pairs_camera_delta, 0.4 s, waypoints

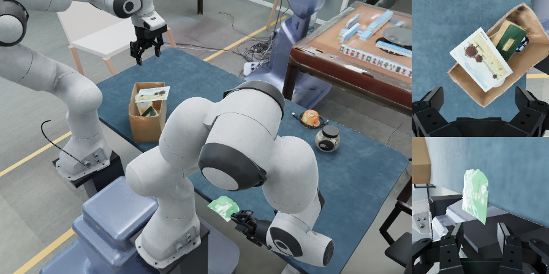R 107 288 1091, -65 -4 76, 37 86 36, 42. L -230 -314 1309, 0 72 70, -68 51 -53, 85. Camera 998, 0 -72 -69

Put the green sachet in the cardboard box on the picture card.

R: position x=-26 y=-4 z=+30 rotation rx=+0.0 ry=+0.1 rz=+0.0
